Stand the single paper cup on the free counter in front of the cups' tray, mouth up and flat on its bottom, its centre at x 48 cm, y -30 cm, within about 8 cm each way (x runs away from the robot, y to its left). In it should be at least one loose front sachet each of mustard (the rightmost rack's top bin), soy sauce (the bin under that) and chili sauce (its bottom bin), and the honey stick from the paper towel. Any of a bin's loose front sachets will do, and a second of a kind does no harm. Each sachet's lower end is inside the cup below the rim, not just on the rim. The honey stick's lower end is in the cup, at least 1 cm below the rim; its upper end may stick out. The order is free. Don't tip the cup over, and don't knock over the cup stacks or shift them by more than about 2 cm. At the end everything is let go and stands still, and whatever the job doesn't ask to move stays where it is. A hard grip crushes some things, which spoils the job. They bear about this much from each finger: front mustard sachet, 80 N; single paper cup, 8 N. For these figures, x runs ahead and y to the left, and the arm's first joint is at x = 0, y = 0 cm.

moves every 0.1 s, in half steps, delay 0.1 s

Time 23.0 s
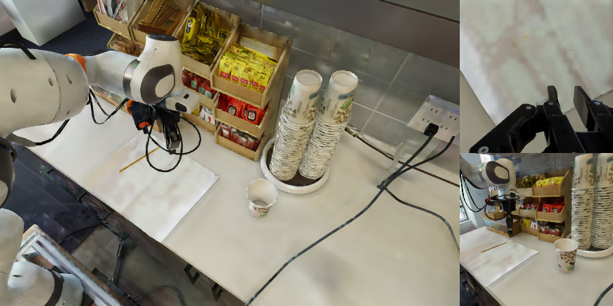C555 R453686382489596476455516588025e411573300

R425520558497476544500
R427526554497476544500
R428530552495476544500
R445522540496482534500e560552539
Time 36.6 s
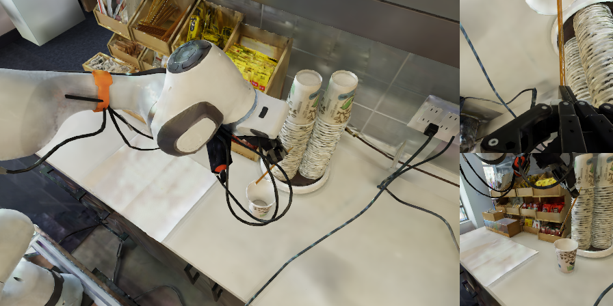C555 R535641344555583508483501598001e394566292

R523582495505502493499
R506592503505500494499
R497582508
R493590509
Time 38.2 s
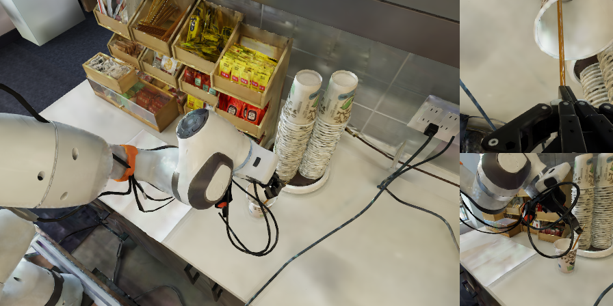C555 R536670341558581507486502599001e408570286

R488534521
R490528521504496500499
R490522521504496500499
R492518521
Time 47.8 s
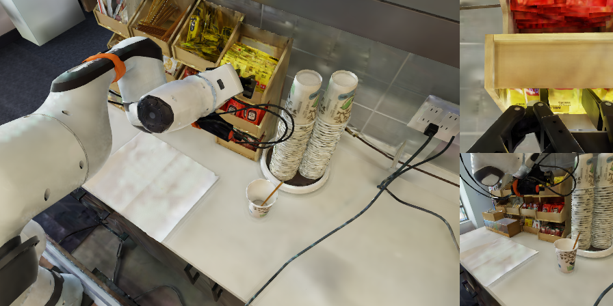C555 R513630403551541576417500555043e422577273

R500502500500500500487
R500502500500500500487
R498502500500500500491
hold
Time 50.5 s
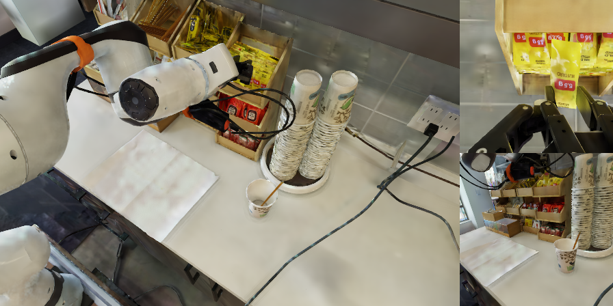C555 R511616398552540576417502556030e408570270

R482510484497498508500
R482508484497498506500
R482508484497498506500
R482508484497498506500
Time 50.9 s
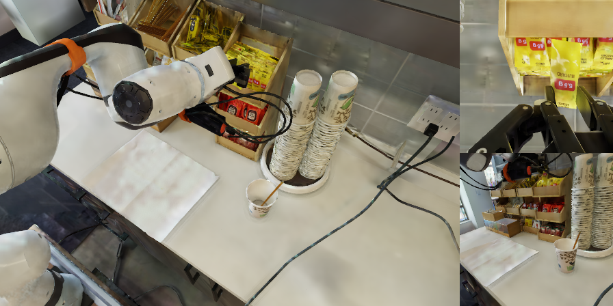C555 R509616395552540575417502556030e406570269

R482508484499498508500
R485508488499498506500
R489508493499498506500
R490508497499498506500
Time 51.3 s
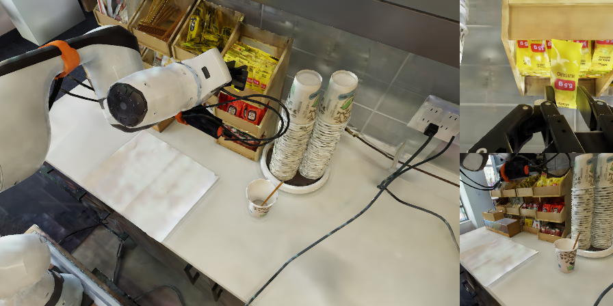C555 R508616394552541575418502557030e404569268

R490508499499498506500
R490508499499498506500
R492508499499498506500
R494506499
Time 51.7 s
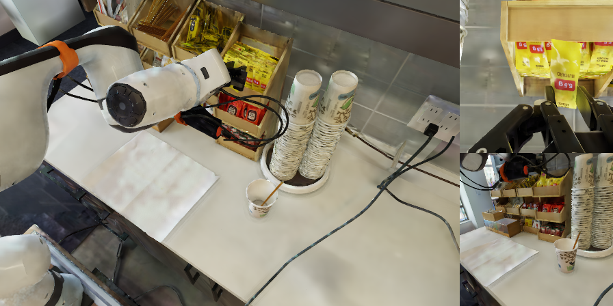C555 R507616394551542575417501556030e403569268

R498504500
hold
hold
hold
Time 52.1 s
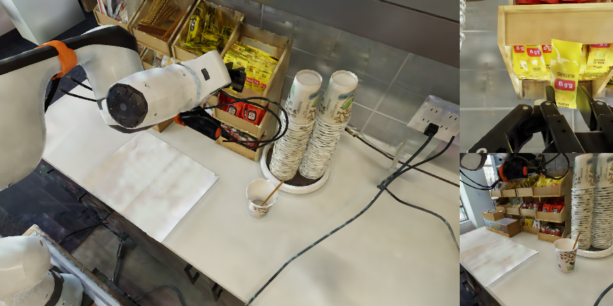C555 R507617393550542575417499556030e403569267

hold
hold
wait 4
R511516477498506502500
R519534456496512504500
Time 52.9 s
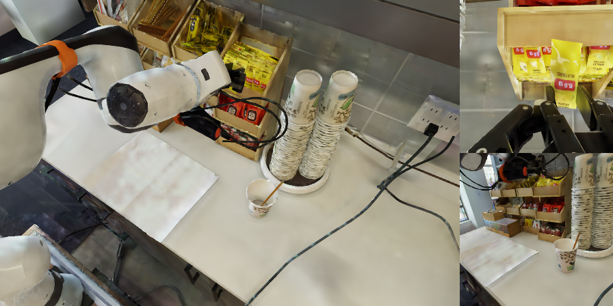C555 R507617393551543575417500556030e402569268

R525552436493516505500
R518550446493514505500
R517554444493516505500
R517556442495518506500
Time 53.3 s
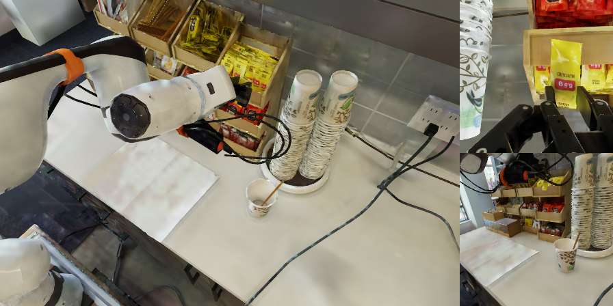C555 R511624385554547570421500561030e401568268

R522562434495520506500
R516550445495518506500
R519552442495518506500
R521554438495520506500
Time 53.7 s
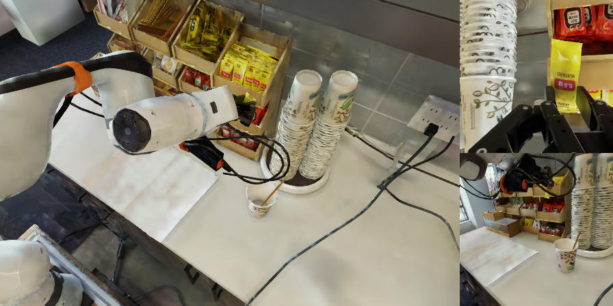C555 R514631376558551564426500567030e400568268

R524560432495522506500
R518548448496518504500
R520550444496518504500
R523552440498518504500
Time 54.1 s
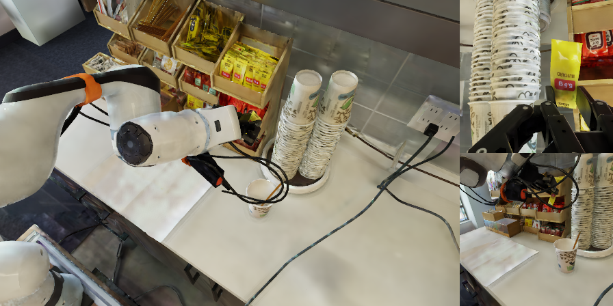C555 R518639368561554558431500573030e400568269

R525558436498518504500
R528562435498518504500
R527564439500518504500
R524556448500516502500
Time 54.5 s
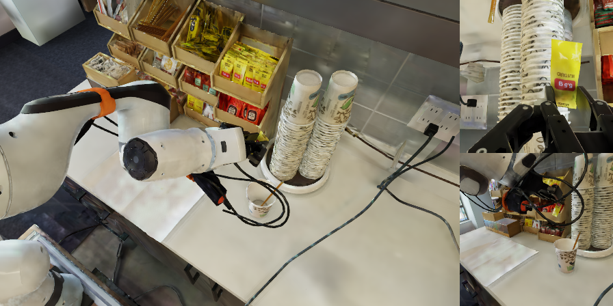C555 R523647357565557550439500579030e403569269

R524556450500514502500
R524558450500514500500
R521552454500512500500
R516564464502510500500
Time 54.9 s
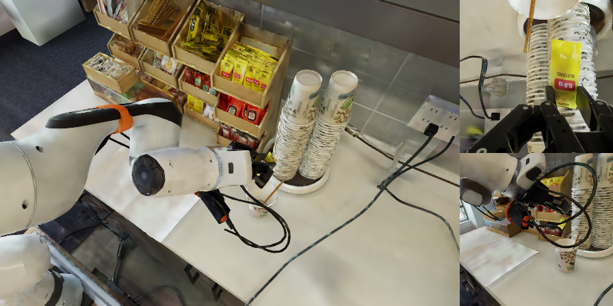C555 R528656347568560543446501584030e407570269

R511574475504506500500
R505562491
R498570504506500499500
R494568513506498499500
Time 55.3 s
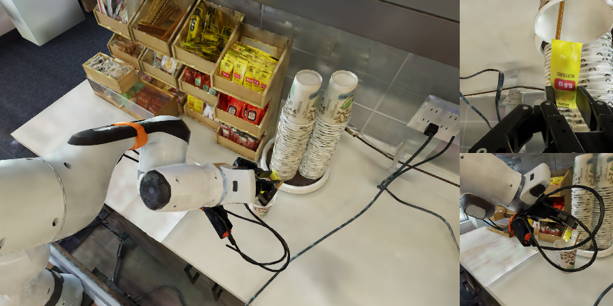C555 R530665342569561539449502586030e414573267

R494564517506498499500
R494562519506498499500
R496554520506498497500
R498548518506496497500
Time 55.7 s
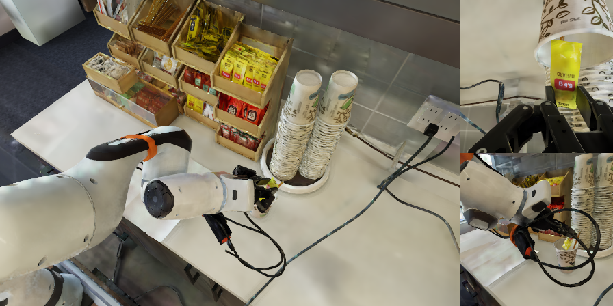C555 R530673342569561539450501586030e420577265

R498542518506496497500e548536485
R498534516504496496500e537528492
R496530516504498496500
R494526515504498496500
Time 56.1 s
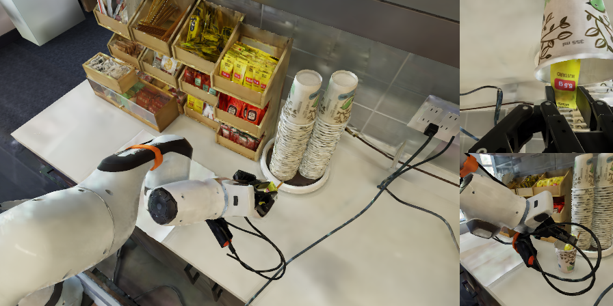C555 R530678342568561540449501586030e425580263

R494524517504498496500
R496526518504498496500
R496524516506500497500
R496520518506500497500e526518501
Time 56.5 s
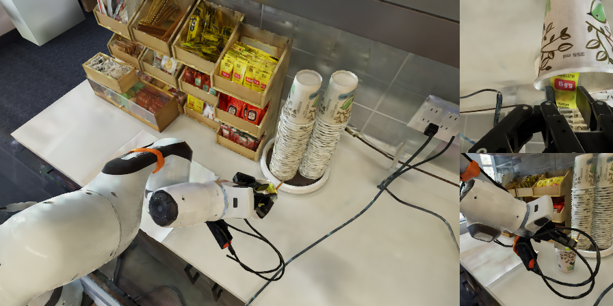C555 R530680342568561540449501586030e426581264

R496514518506498497500e522516502
R496510516504498496500
R494508513
R494506513
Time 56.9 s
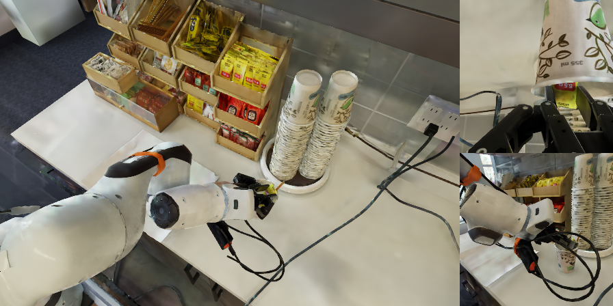C555 R530681342568560541448500586030e428582264

R494506513
R495504509
R500502504
R502502500
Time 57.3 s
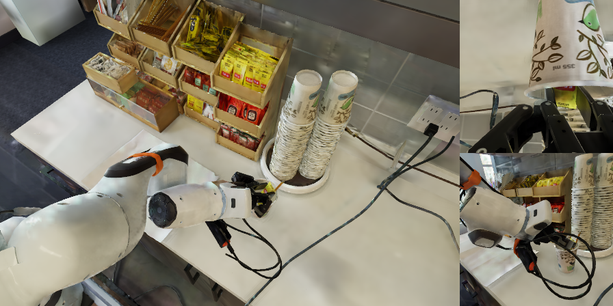C555 R529682344569559542448500585030e428583264

hold
hold
hold
hold
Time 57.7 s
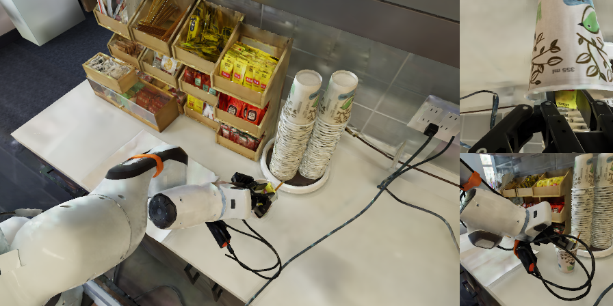C555 R529682344569559542448500585030e429583264

R502496500
R502496500500500500506
R502496500500500500506
R502496500
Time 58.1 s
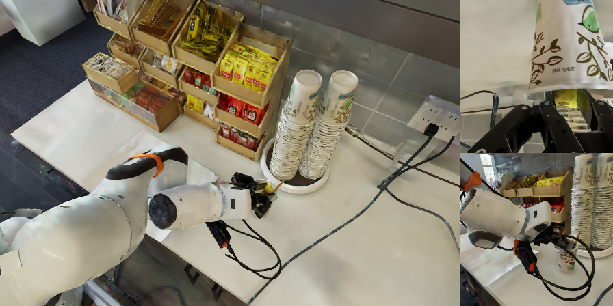C555 R529682344569559542448500585036e429583264

hold
hold
hold
hold
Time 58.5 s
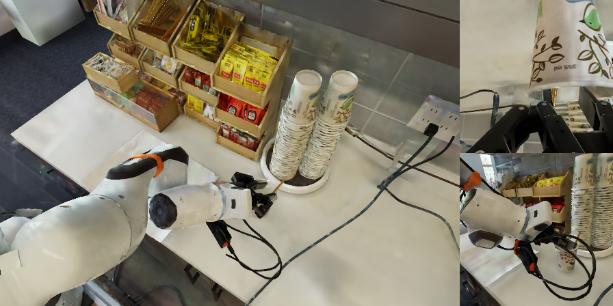C555 R529682344569559542448500585036e428583263

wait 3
R487476490
R476450483
R450438498498496502500
R424440513496492504500
R411472536491488505500
